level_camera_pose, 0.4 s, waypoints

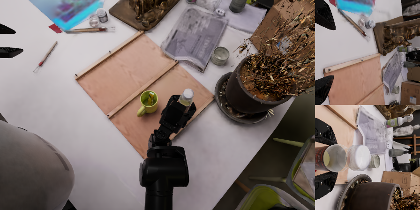R 119 661 254, 47 47 75, 84 0 -54, 54. L -527 544 453, 68 60 42, 51 2 -86, 92. Camera 797, 0 94 33, 100 0 0
R530665313547547575584500446054 L368636363568560542551502414092

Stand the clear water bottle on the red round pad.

R530670313547547575584500446040
